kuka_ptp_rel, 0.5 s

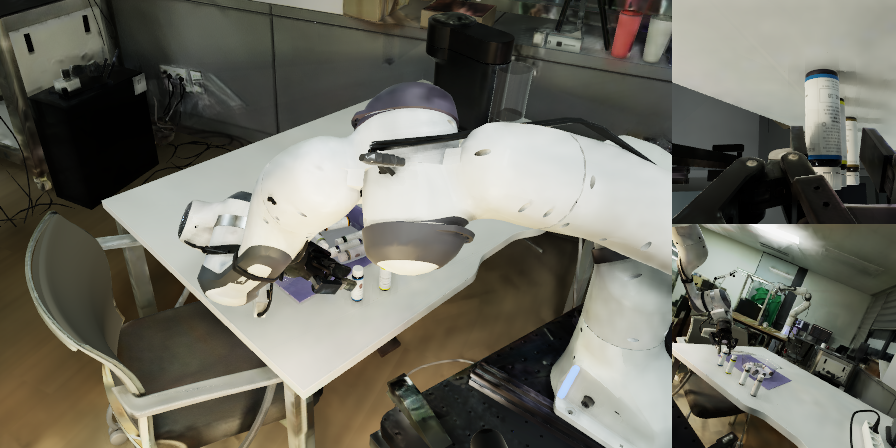R joints 73 69 -45 -91 10 98 134, 457 162 55, -28 -79 -54, 94 -33 0, 40. Camera -307 679 836, 69 -44 -58, -54 -84 0

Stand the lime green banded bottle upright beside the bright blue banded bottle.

PTP_REL {A1 0.64, A2 -12.87, A3 -1.41, A4 -11.63, A5 0.01, A6 14.26, A7 -17.01}
GRIP(39.9)
